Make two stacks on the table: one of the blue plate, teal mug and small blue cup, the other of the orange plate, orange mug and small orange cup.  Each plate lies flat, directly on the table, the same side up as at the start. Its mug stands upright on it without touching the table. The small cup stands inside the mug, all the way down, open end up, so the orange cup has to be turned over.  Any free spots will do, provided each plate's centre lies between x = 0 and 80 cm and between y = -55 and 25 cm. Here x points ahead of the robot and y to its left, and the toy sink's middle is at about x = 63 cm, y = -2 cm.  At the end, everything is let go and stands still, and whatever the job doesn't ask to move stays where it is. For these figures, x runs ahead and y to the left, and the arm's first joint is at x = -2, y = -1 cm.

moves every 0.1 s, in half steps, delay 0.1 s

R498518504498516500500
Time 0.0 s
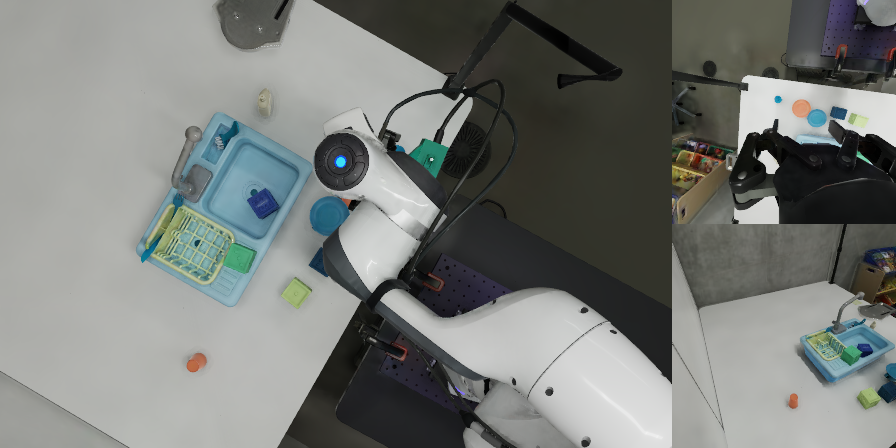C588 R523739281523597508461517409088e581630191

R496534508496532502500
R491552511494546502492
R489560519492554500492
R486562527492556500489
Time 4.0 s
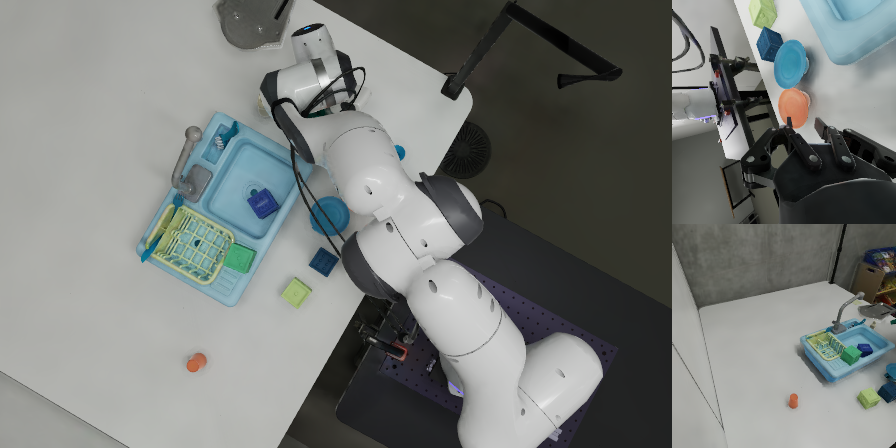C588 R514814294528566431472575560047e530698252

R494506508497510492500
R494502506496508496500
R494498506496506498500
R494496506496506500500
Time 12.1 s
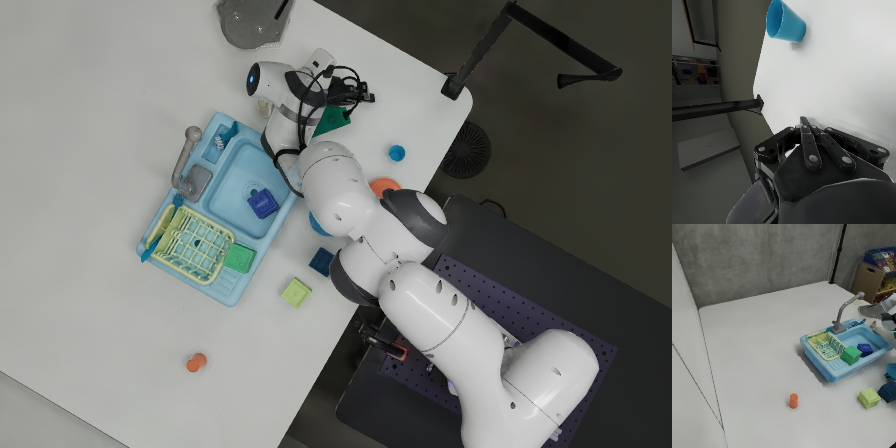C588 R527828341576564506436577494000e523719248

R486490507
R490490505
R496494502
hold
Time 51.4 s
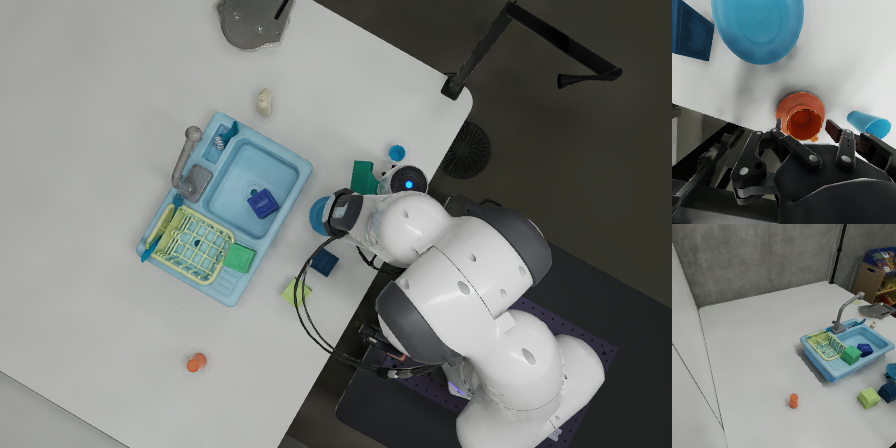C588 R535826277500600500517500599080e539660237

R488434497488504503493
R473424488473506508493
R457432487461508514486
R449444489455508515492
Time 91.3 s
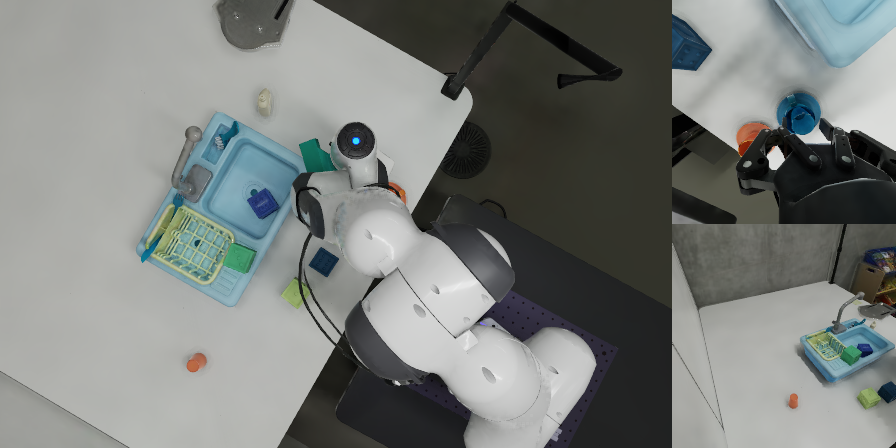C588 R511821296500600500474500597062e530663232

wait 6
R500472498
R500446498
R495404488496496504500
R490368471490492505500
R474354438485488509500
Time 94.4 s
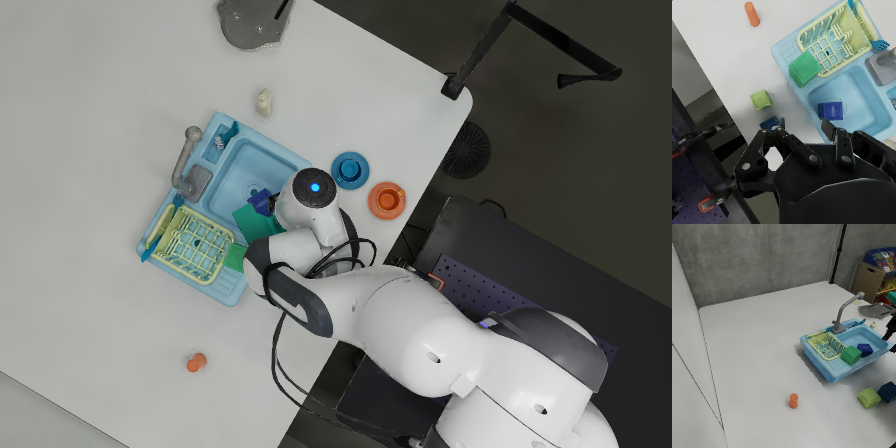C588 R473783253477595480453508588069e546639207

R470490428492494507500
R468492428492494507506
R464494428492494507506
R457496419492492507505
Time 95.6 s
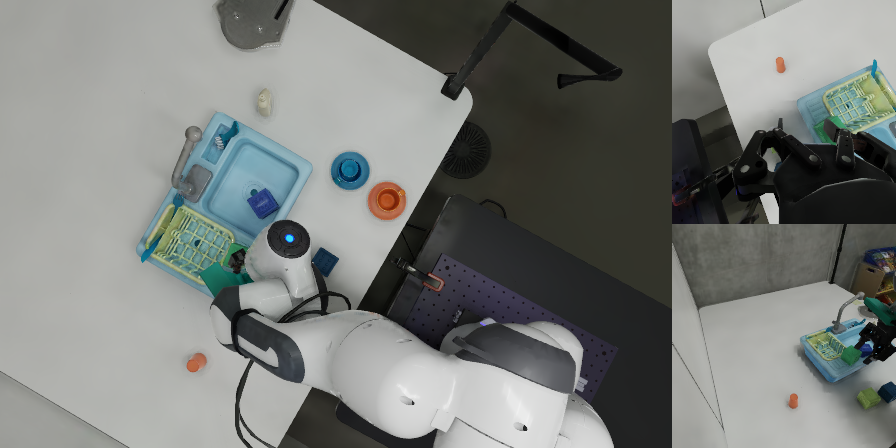C588 R454782222466588467443509582075e542640202

R451526449498496506500
R449530447498496506500
R445532442496496508500
R440534436495494510500
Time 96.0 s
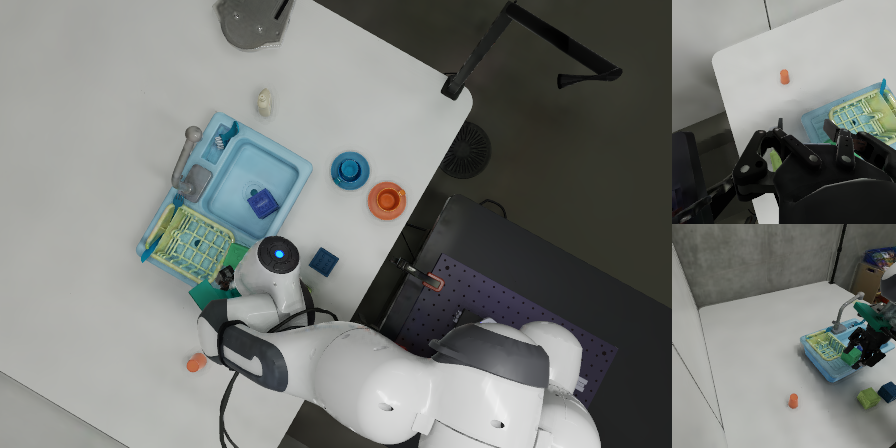C588 R447784214463586464441508580075e538642201

R451530451498496506500
R449536449498496506500
R445540444496496508500
R440544436495494510500
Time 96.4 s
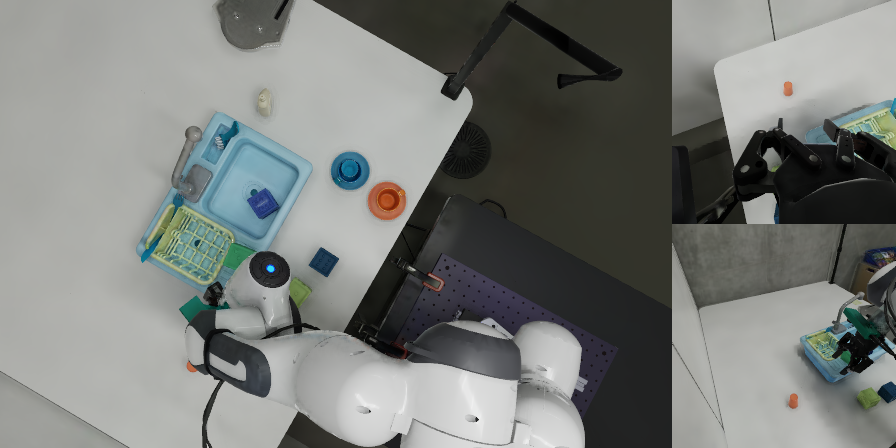C588 R440787205460583460438507578075e533645201

R453540451498496506500
R451546451498496506500
R447552449498496508500
R442556440497494510500
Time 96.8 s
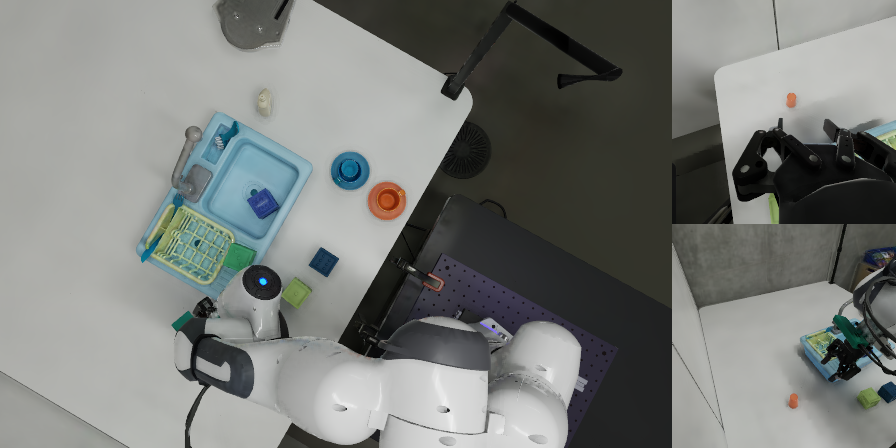C588 R433791196457579457435506576075e527650202

R453550455498496506500
R455560455498496506500
R453568455498496508500
R449576453497496510500
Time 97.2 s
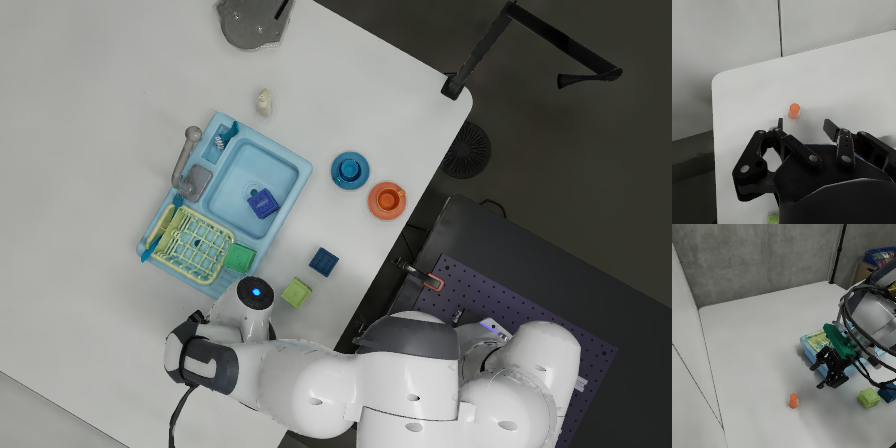C588 R427797189454576454433504574075e521655202

R458566463498496506500
R466570470500498506500
R471566478500498506500
R475564480
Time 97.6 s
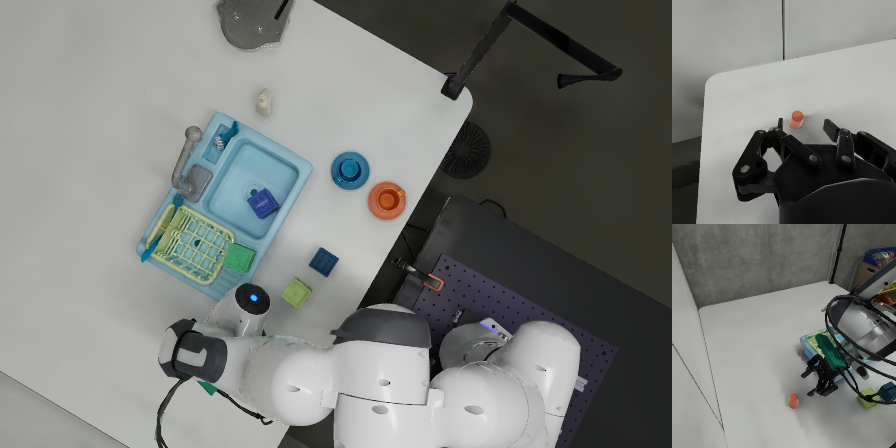C588 R422804183452573451431503572075e515662204

R479558483500498504500
R481552483
R485538487
R489534489498498502500
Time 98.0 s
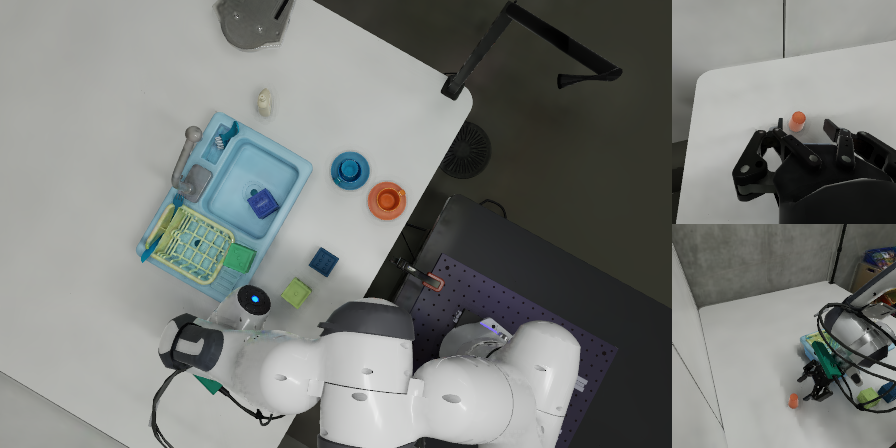C588 R420811181450571451430501572075e511669205

R491530491
R493530492
R495530492
R495532490498498502500
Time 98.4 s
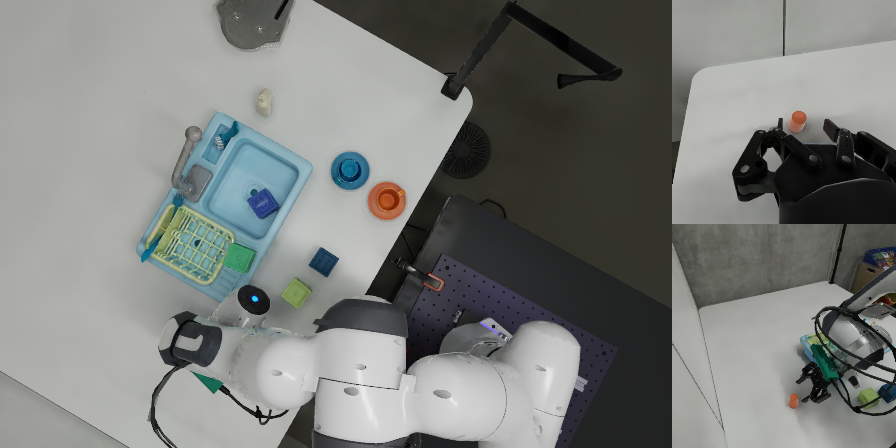C588 R419814181450571451430500571075e509671206

R495530490
R495524492
R497518492
R497512492
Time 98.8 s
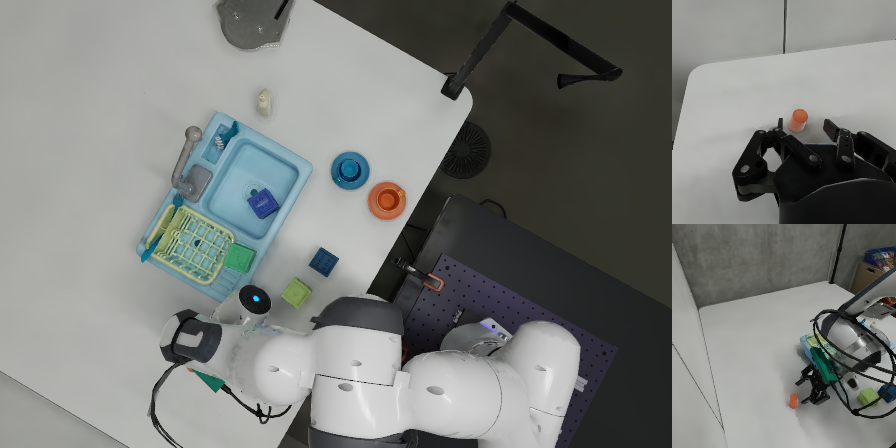C588 R419817181449571450429499571075e508674206

R497510492
R497510492
R498510494
R500510496
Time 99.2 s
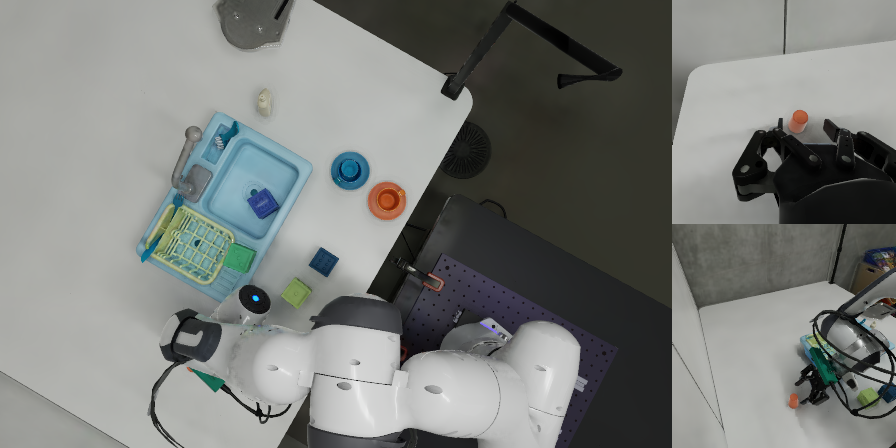C588 R418817180449570450429499571075e508674206

R500506498
hold
hold
hold
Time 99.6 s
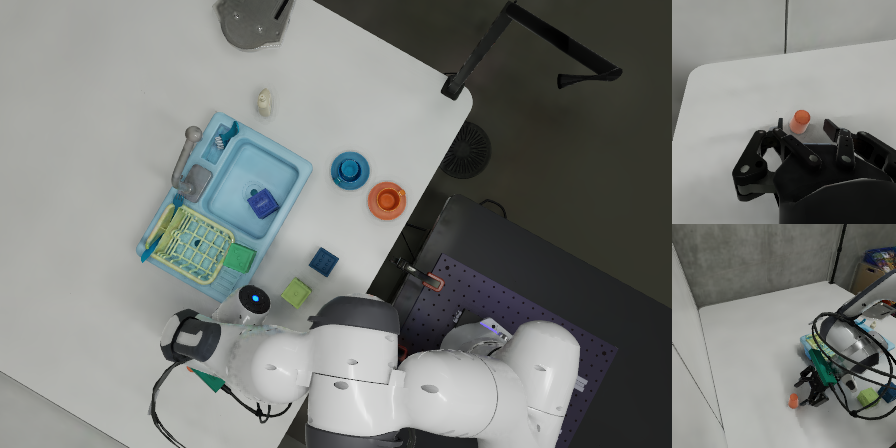C588 R418818179450570449429500570075e507675206

hold
hold
hold
hold
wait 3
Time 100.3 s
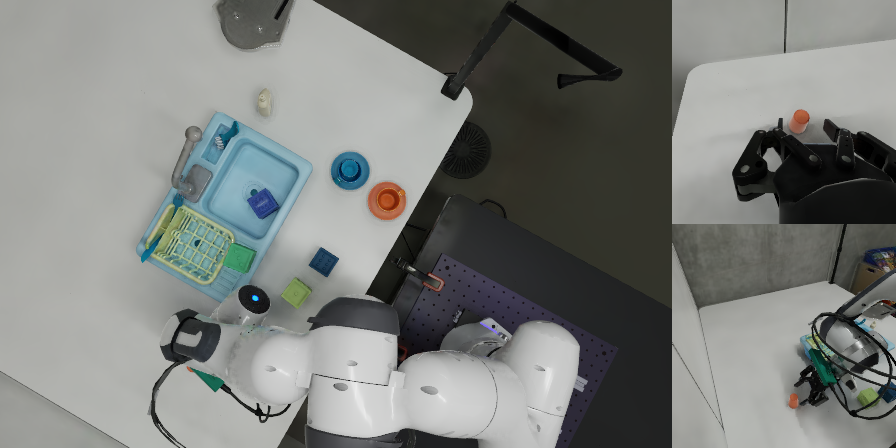C588 R418819180449570449429500570075e507675206

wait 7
R494516494
R487536487
R483550485
R479564485
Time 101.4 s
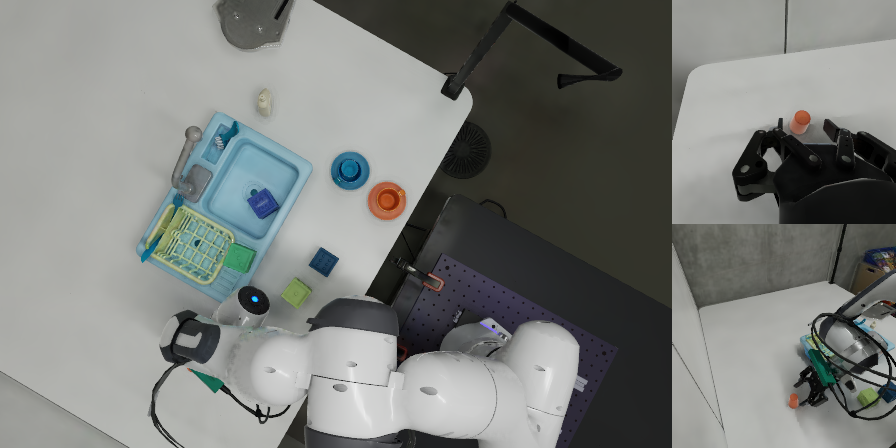C588 R418819179450570449429500570075e507676205

R483558491
R484546499
R488532503
R488522507
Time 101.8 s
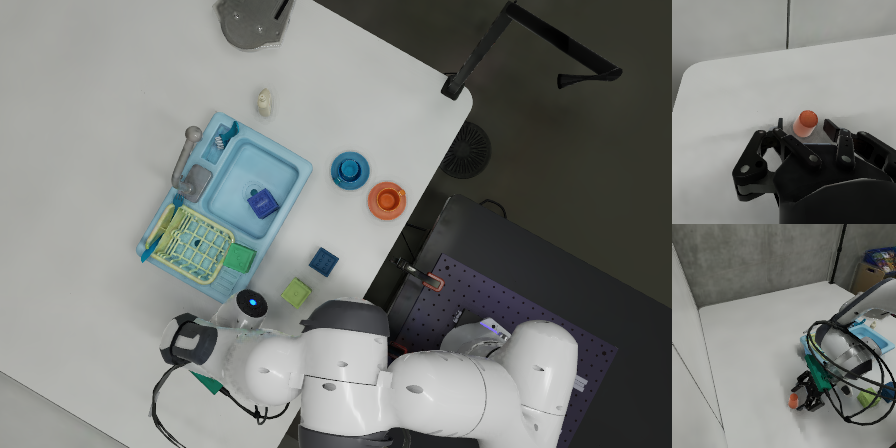C588 R417824176450570449429501570075e504680204

R490516505
R492516505
R494516504502500502460
R496516502500500502460
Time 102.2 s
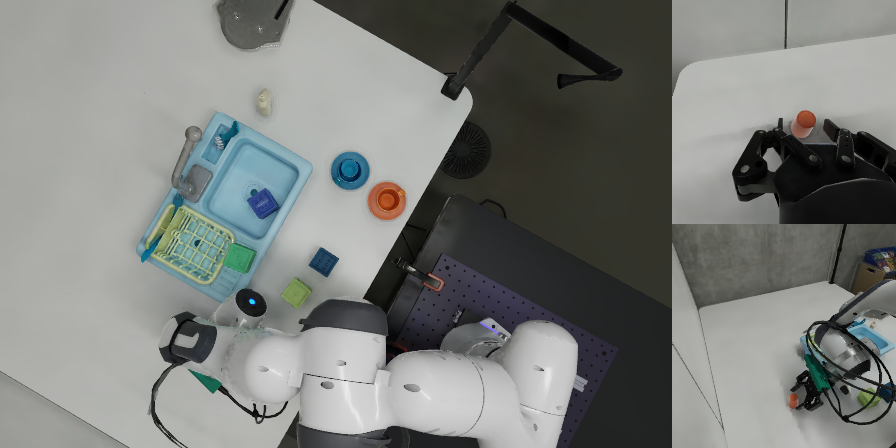C588 R416825177450570449429501571074e504682204

R498510502500500502460
R500504502500500500460
R500498502500500500460
R500494502500500500460
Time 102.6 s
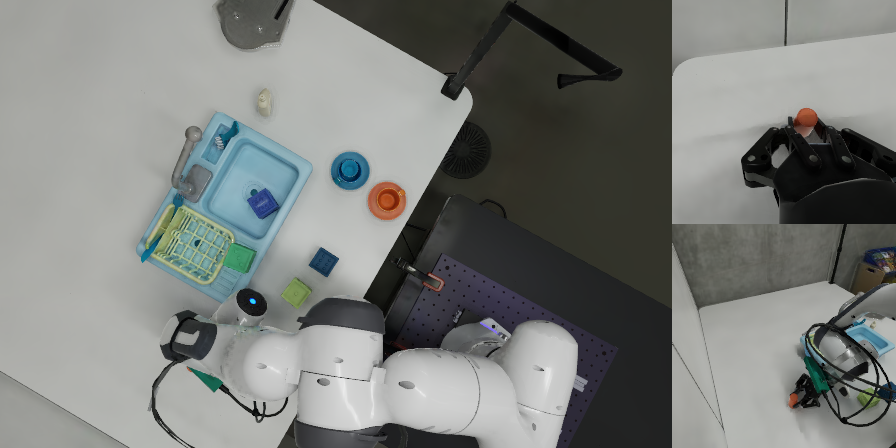C588 R416827177449570449429500570041e503684205

R500494502500500500463
R502496502500500500463
R504496502500500500463
R504496500
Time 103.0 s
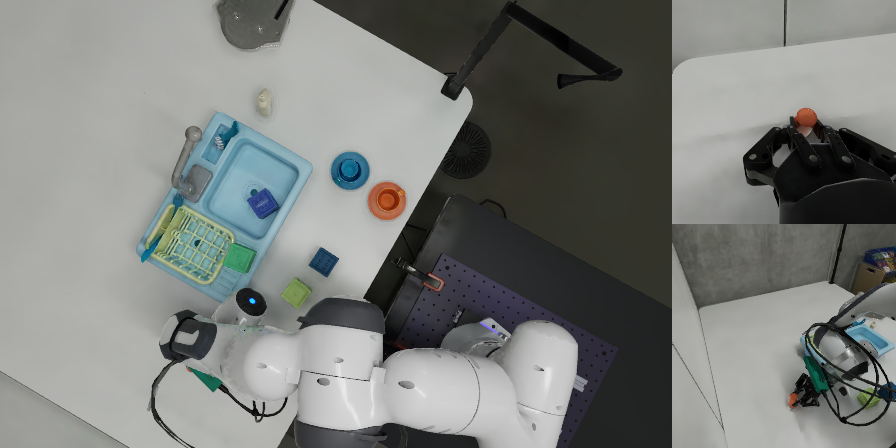C588 R415827177449569449429500571037e503684205

R504496500
R504496498
R504496496
R504476496502500496490
R506454498504500494490
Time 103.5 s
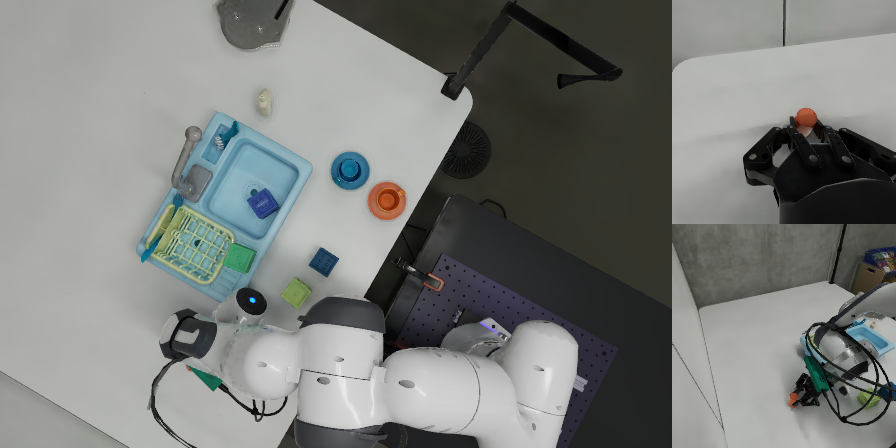C588 R415827177449570449429500571037e503683205

R520448499517500483490
R538450500526500472490
R552458497534500462490
R563468492537500458490
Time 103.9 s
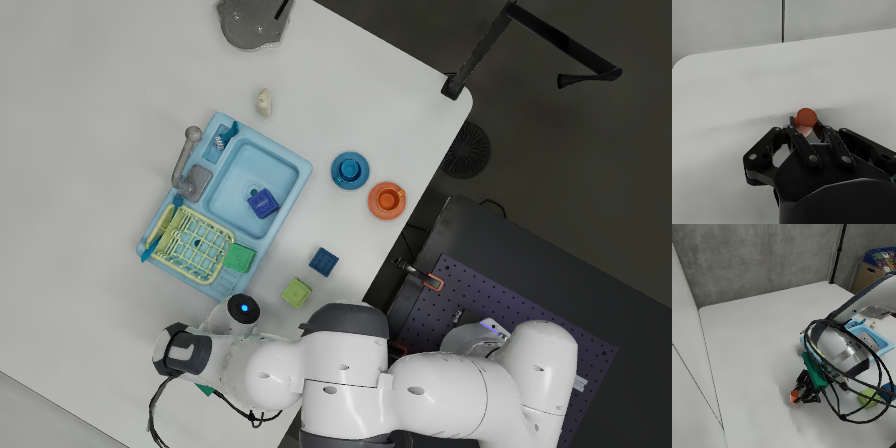C588 R416823179454577456429499571037e505678202

R567478492539500456490
R570484498541502456490
R572488504543504459490
R574488509543504459490
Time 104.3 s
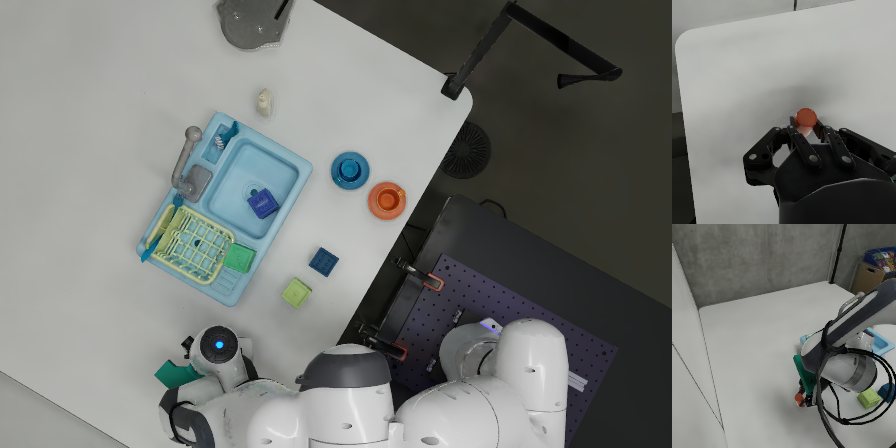C588 R424821178472592471428500569037e507672187

R574488507541504458490
R574488509539504456490
R571488512541506456490
R569490514541506456490
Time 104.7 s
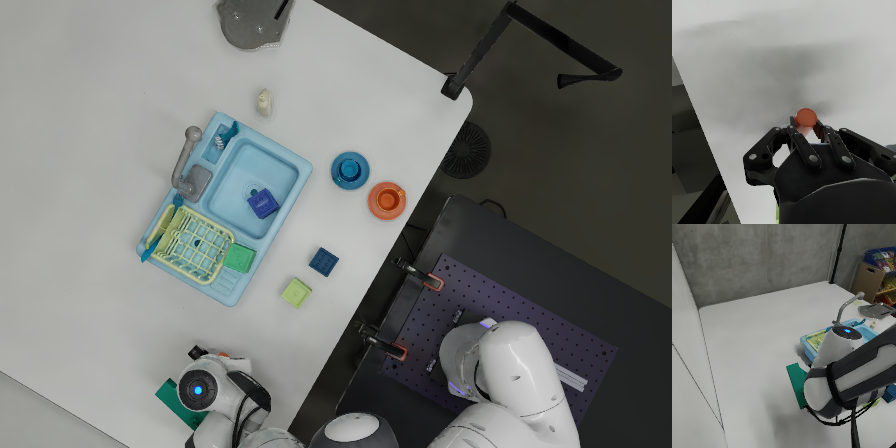C588 R433820178491599492428500569037e511670167

R565494516543506459490
R561500520545504459490
R553504519547502459490
R545506521549502459490
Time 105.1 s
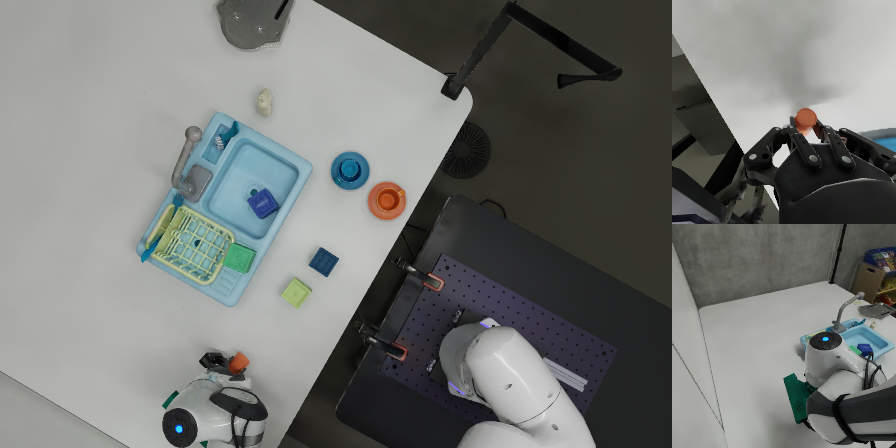C588 R444819178513599510428502570037e516671154

R539506520549502461490
R535506520551502461490
R533506520551500461490
R531504520551500461490
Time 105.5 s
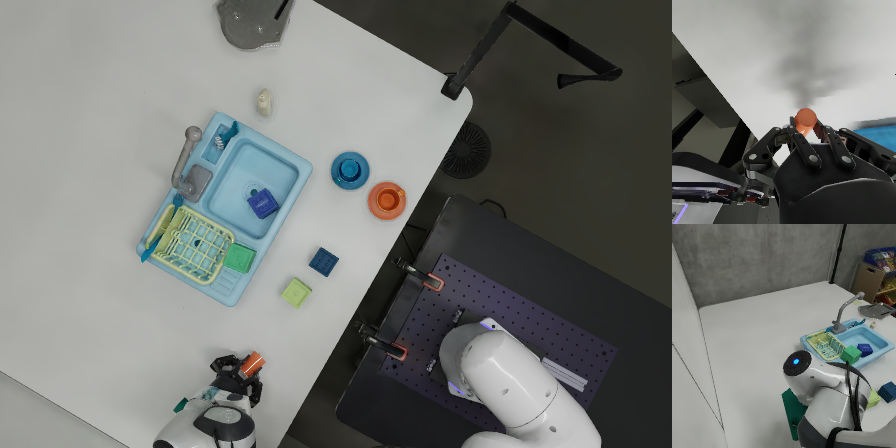C588 R454821179533590528429504570037e516679145

R529508522551500461490
R525508522550498463490
R509506519542498475490
R495510516531498484490
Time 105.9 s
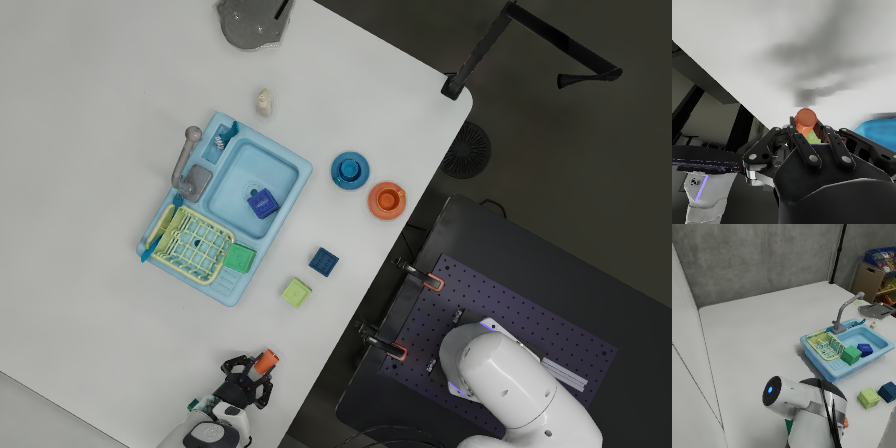C588 R461823180550575544430505571037e515690140

R487512511525498492490
R485508511520498493490
R485504509518498495490
R485500509514498495490
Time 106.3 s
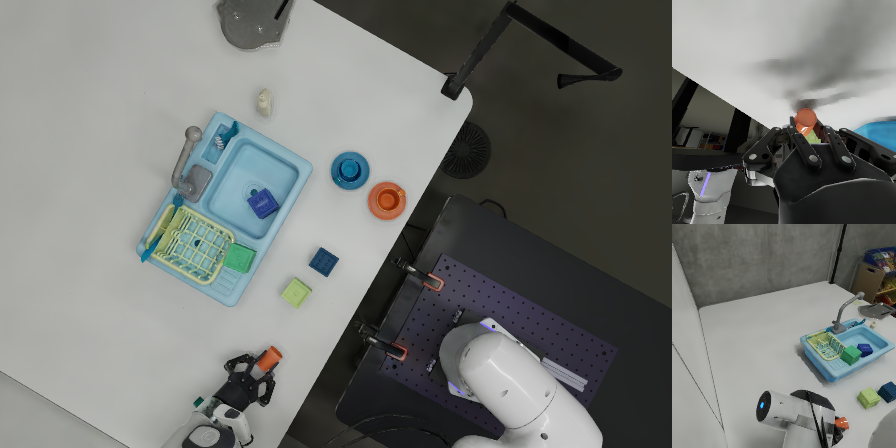C588 R462827181553568550429503571037e513698139

R486500507512500497490
R486500507512500497490
R488502507510500499490e498534498
R488502507510500499490
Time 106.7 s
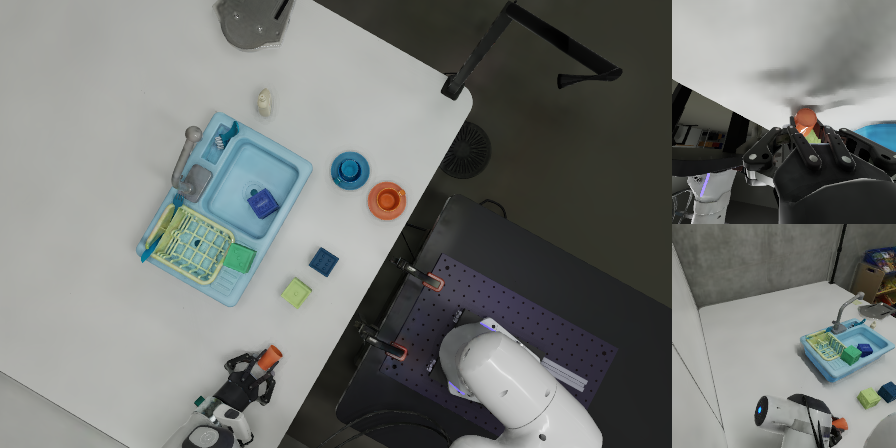C588 R462829181554566552429502570037e513701139

R488500507508500500490
R488500505508500500490
R488500503508500500490
R488500503508500500490
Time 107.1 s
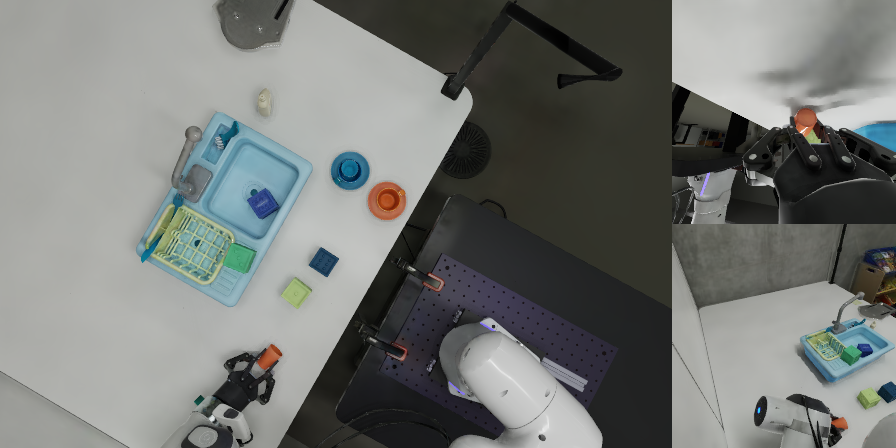C588 R462829182554566553429502570037e513703139

R488500503508500500490
R490500501506500500490
R494500500
hold
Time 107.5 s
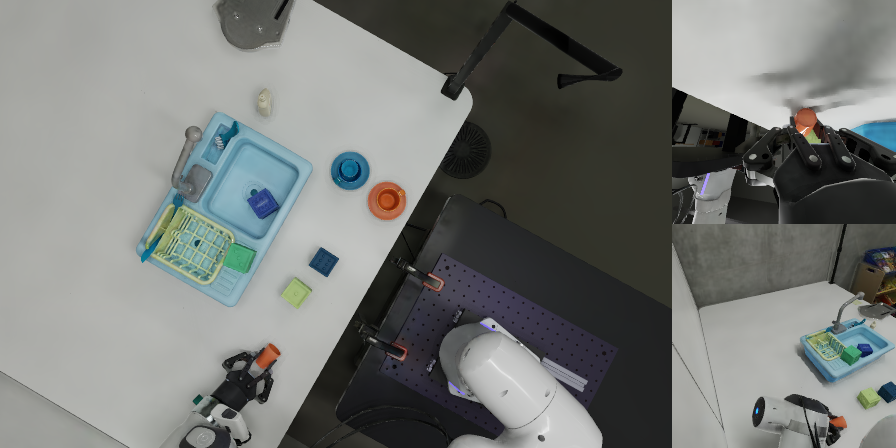C588 R461829182554564554429501570037e513704139

hold
hold
hold
hold
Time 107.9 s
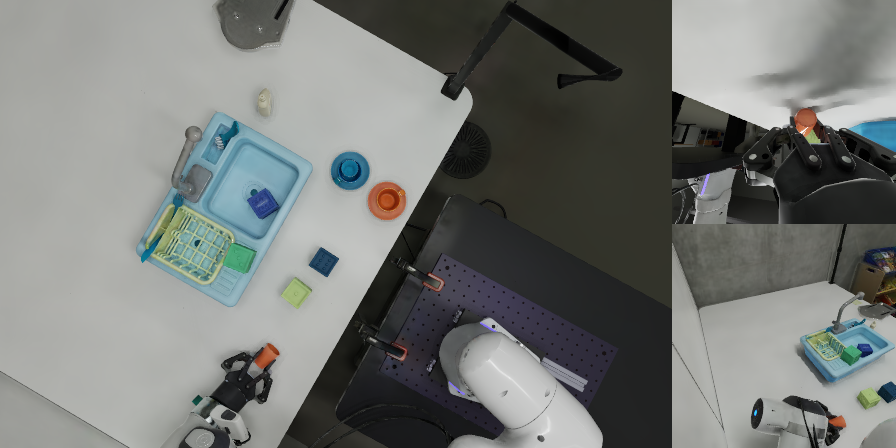C588 R460829182554564555429500570037e513705138

hold
R502500498498502500539
R502500498498502500539
R502500498500500500539
R500498502500500500531
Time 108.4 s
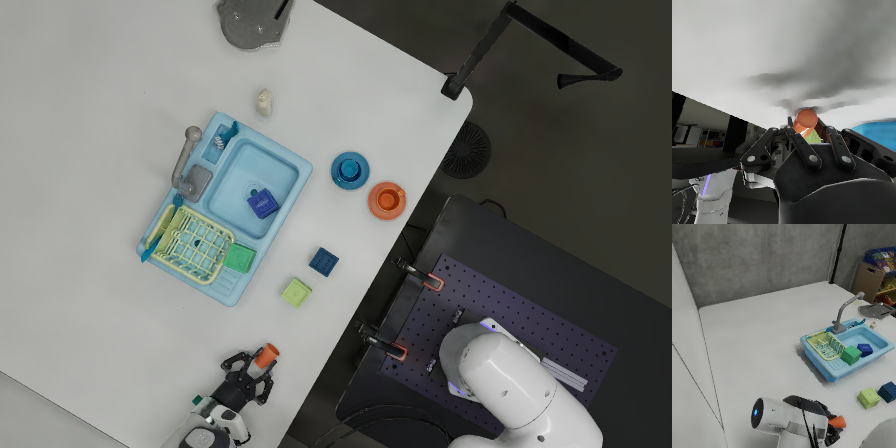C588 R461829182554564554429500571049e513705138

R500496502500500500523
R500496502500500500514
R500496502500500500505
hold
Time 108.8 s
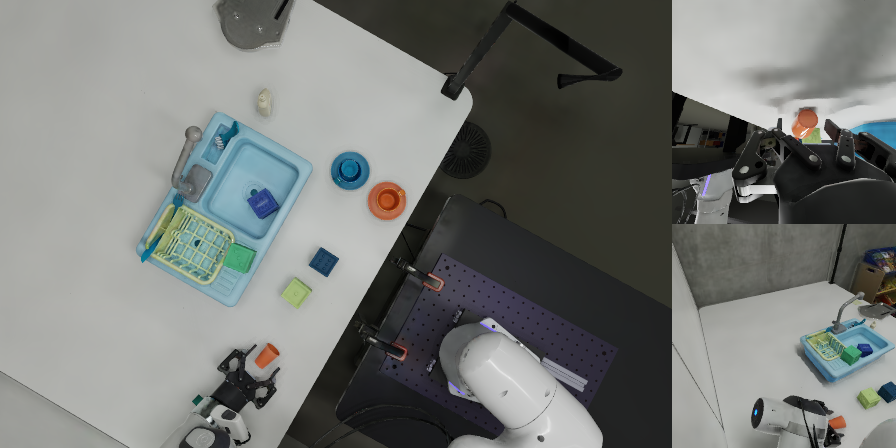C588 R461830182554564554429500571077e513705138

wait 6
R500482502496500504500
R500468500492500507500
R502464500481500519500
R508464499470498526500
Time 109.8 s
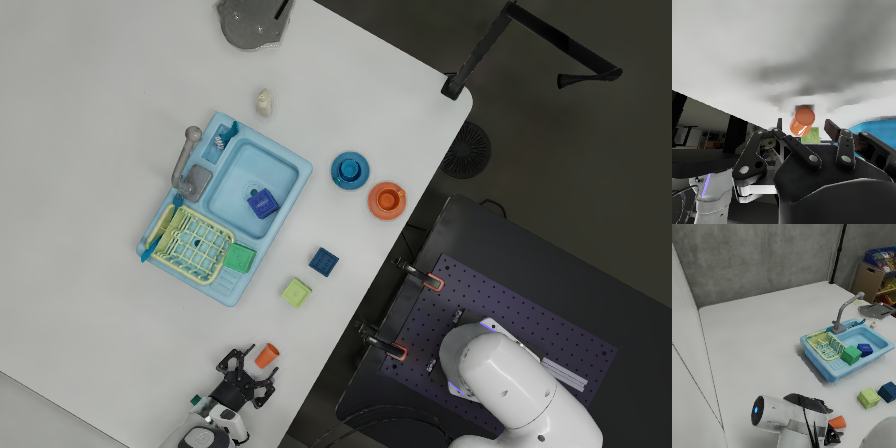C588 R459828182553566554429499571077e513703138

R518466499462498532500
R530466498460500534500
R538468498458500535500
R540468500458500535500
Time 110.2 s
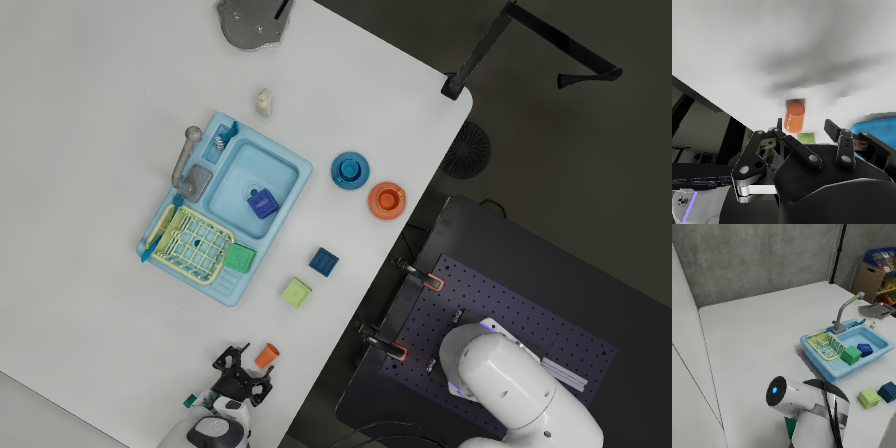C588 R457825183540581543429498571077e516689139

R542470501458498535500
R542472497458498535500
R540474495456498535500
R536474496456498535500
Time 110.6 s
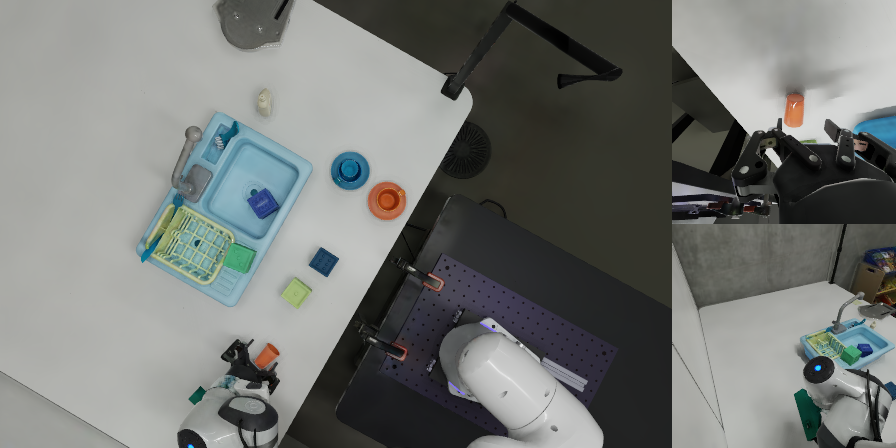C588 R459823185523594527429497571077e519675144

R532472500456498537500
R528470504456498537500
R526468508458498537500
R523468513460498538500
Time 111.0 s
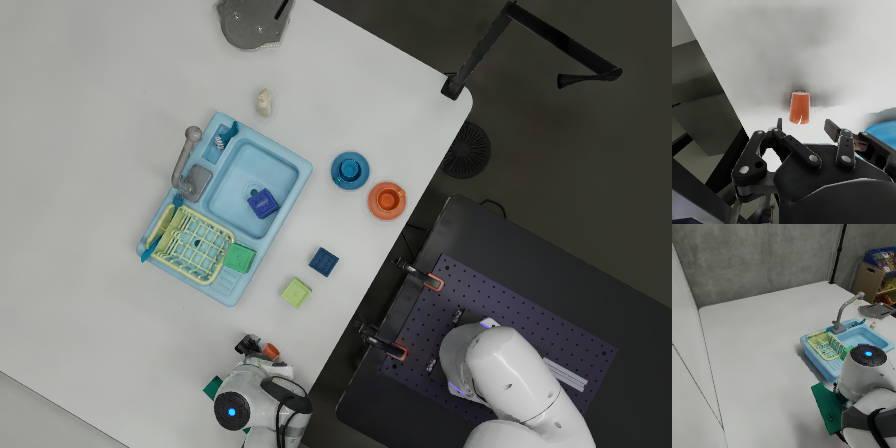C588 R462823185505600506430499571077e518664159

R521474515466498532500
R517476517474498528500
R517486517481496523500e499502684
R515488511483496519500
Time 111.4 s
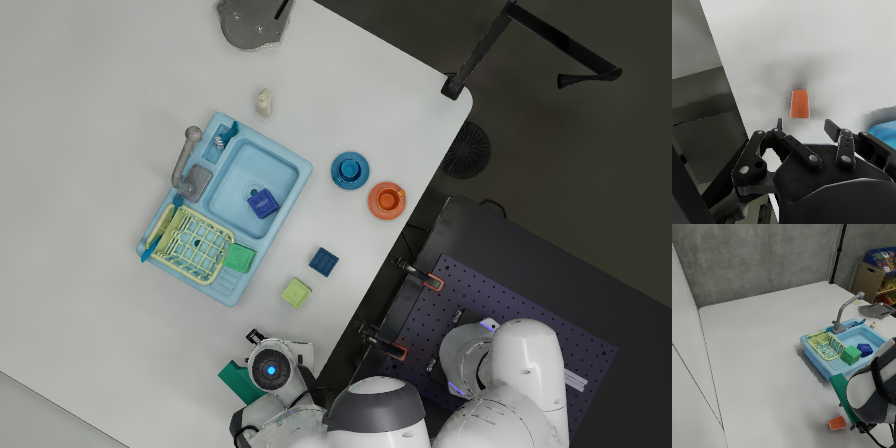C588 R464820186488599488430500572077e517659185

R521500509483496515500
R516510503483498515500
R510524501479500519500e493510510
R499526492481498519500e488506475
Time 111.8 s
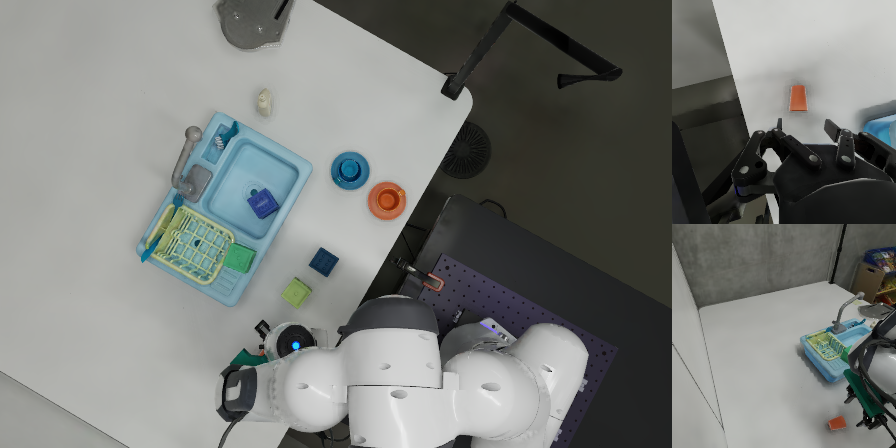C588 R467817189479595479430501571077e519659207

R489524487480498525500
R491518489478498529500
R495512492480498525500
R504508502489500515500
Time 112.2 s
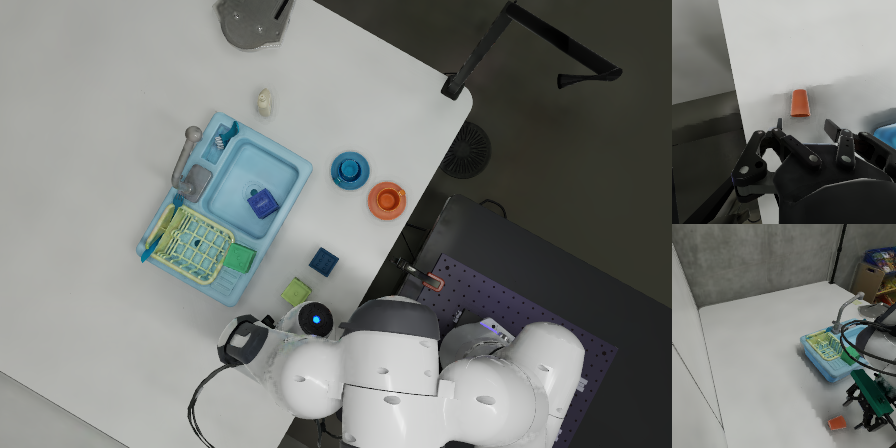C588 R466821188468589467429501571077e518660206

R510506501496500506500
R512504497
R512504493
R512504495
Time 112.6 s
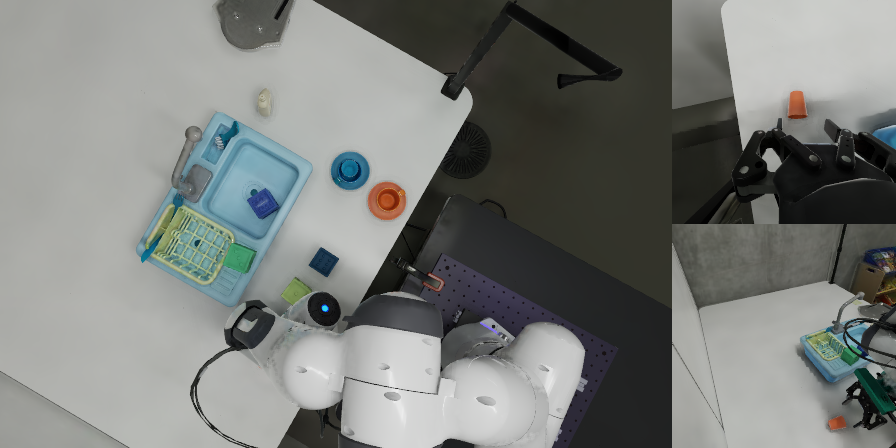C588 R465821188464586464429500571077e518660208

R512504495
R510504499
R506502500
hold
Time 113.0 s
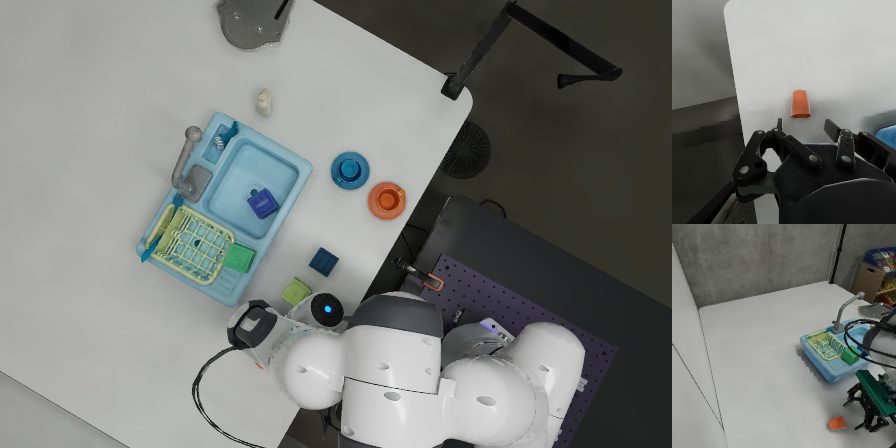C588 R466822188464586463429500571077e518660208

hold
hold
hold
hold
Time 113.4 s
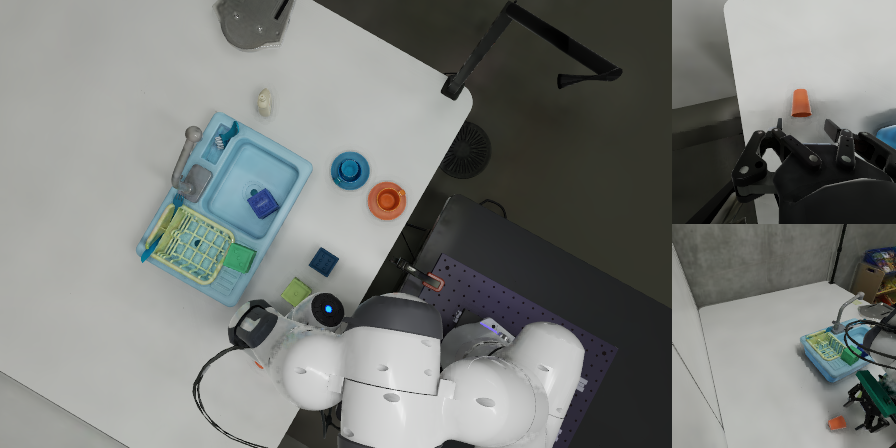C588 R467822188464586463429500571077e518660207

hold
hold
R488514495
R479530487
R475542484
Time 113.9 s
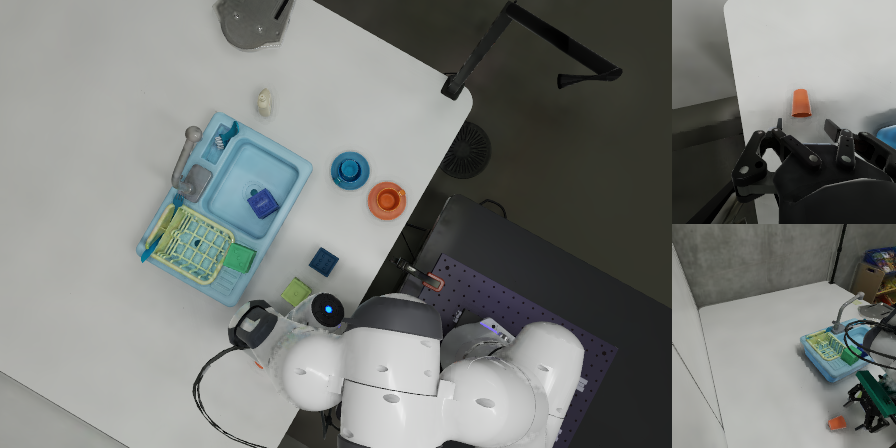C588 R466822187464586463429500571077e517661207

R475554482
R483550489
R488542495
R492530500
